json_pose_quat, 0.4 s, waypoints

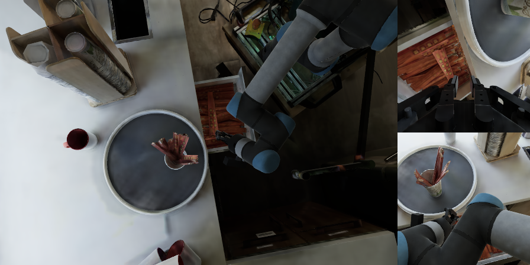R 485 160 95, 12 -56 -82, 60 -62 51, 22. Camera 620 182 1095, -6 -8 -99, -81 59 0
{"arm": {"position": [0.485, 0.160, 0.095], "rotation": [0.296, 0.899, 0.321, -0.039], "gripper": 0.022}}

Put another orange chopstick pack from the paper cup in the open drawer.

{"arm": {"position": [0.540, 0.178, 0.209], "rotation": [0.246, 0.955, 0.081, 0.142]}}
